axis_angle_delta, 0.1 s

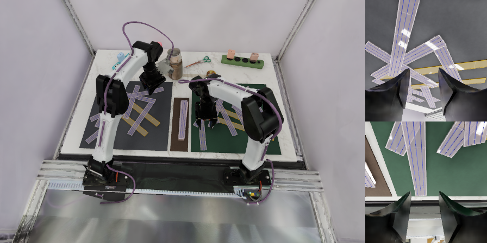R 224 -131 66, -4 -3 -100, 2 -100 2, 42. L 427 148 83, 6 -2 -100, -81 -59 -3, 44. Camera -199 -35 866, 49 1 -87, 1 -100 -1

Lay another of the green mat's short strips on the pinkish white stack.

right position: 0.8 0.9 0.5; rotation: 0.53 -0.80 -0.27 1.8; gripper: 4.3
left position: 3.5 2.8 -1.3; rotation: 0.08 -0.11 -0.99 17.8; gripper: 4.5
